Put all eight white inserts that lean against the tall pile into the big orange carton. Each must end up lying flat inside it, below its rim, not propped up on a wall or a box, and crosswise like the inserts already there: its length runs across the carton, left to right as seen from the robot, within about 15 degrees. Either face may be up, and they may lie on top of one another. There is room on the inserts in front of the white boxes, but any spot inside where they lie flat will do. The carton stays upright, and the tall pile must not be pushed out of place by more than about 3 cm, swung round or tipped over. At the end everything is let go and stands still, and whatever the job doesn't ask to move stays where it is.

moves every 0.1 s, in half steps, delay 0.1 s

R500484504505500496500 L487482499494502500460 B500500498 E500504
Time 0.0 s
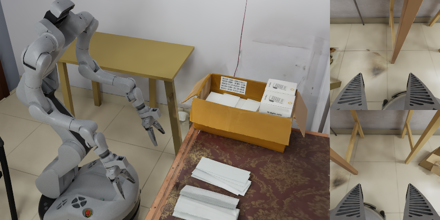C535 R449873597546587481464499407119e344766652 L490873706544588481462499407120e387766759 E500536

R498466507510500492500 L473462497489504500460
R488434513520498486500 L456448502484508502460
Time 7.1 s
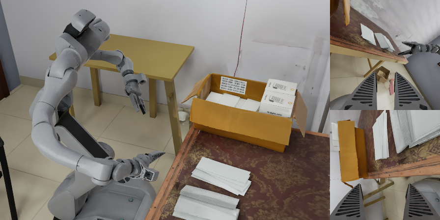C535 R489795564550557566466582454119e381736535 L464791664528537411441434454049e364724749 E500536

B518486504
B518486504
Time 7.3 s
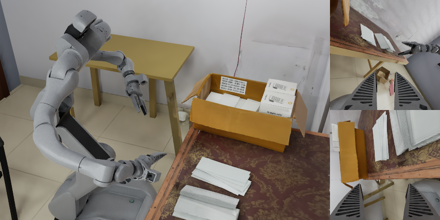C535 R491795561549557566466582454119e384736532 L466791662528537411441434454049e365724746 E500536

B518487504
B518487504
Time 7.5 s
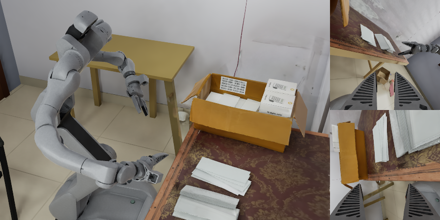C535 R493795560549557566466582454119e386736530 L467791660529537412441434453049e367724744 E500536

B517487504
B517487504
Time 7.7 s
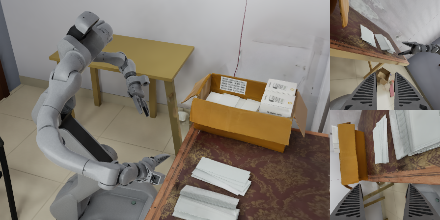C535 R495795559549557566466582454119e387736529 L468791659529537412441434453049e368724743 E500536

B517486504
B518486504
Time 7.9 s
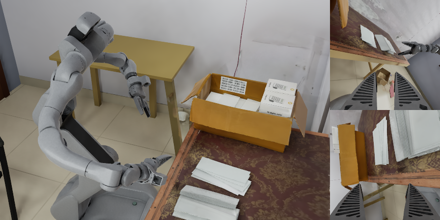C535 R497795557549557566467582454119e390736526 L470791657529537412441434453049e369724740 E500536

B518486503
B518486503
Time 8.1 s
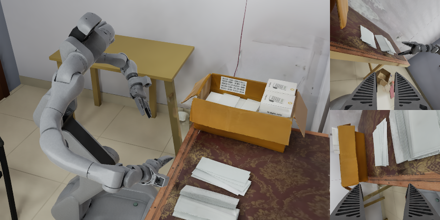C535 R499795555548557567467582454119e392736524 L472791655530537412442434453049e370724738 E500536

B518487503
B518487504
